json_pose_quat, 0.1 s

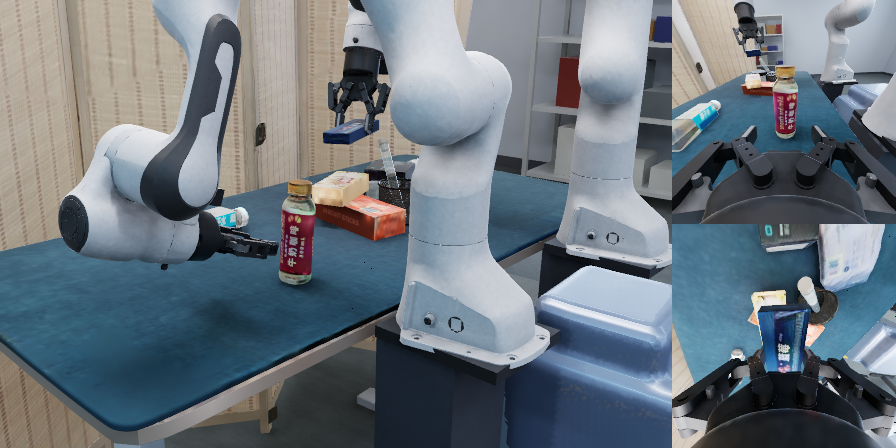R 466 -68 206, -14 33 -93, -95 -31 4, 54. L 295 362 96, 7 -94 -33, -100 -6 -4, 85. Camera -563 1081 481, 65 -69 -30, -73 -69 0
{"right": {"position": [0.466, -0.068, 0.206], "rotation": [0.093, -0.793, 0.581, 0.159], "gripper": 0.054}, "left": {"position": [0.295, 0.362, 0.096], "rotation": [0.387, 0.585, -0.566, 0.433], "gripper": 0.085}}

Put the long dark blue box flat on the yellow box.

{"right": {"position": [0.485, -0.050, 0.161], "rotation": [0.109, -0.803, 0.564, 0.157], "gripper": 0.014}, "left": {"position": [0.294, 0.362, 0.096], "rotation": [0.387, 0.586, -0.566, 0.432]}}
